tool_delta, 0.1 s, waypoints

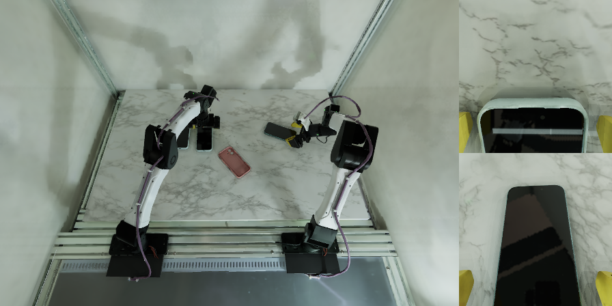R 293 819 586, -74 59 31, 40 2 91, 92. L -111 838 630, 0 97 24, 100 0 -1, 92. Camera 851, 1 87 50, 100 -1 0

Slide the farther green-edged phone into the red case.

R500501499500500499501 L505500468500501499501
